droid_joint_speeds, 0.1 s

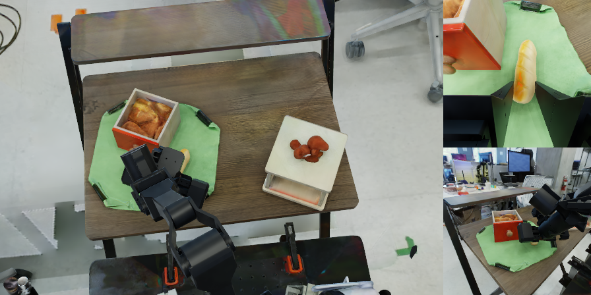R joints 26 118 62 -2 23 44, 432 138 26, 61 -13 -78, -37 -92 -13, 26. Camera -125 57 1204, 47 -3 -88, -6 -100 0

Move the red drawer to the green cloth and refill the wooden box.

[0.01, -0.14, 0.03, -0.15, 0.01, 0.01, 0.77]
